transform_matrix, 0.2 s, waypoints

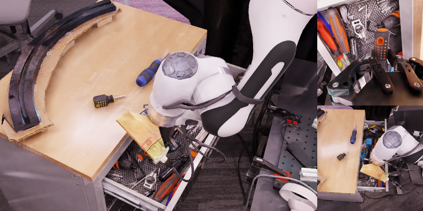R 480 247 -14, 22 -9 -97, 91 -35 24, 27. Camera 199 846 827, 28 -63 -72, -91 -41 0
matrix: 0.358 0.907 0.220 0.480 0.934 -0.346 -0.092 0.247 -0.007 0.239 -0.971 -0.014; gripper: 0.027

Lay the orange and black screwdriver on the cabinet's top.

matrix: 0.326 0.923 0.202 0.514 0.945 -0.317 -0.077 0.270 -0.007 0.217 -0.976 0.062; gripper: 0.000
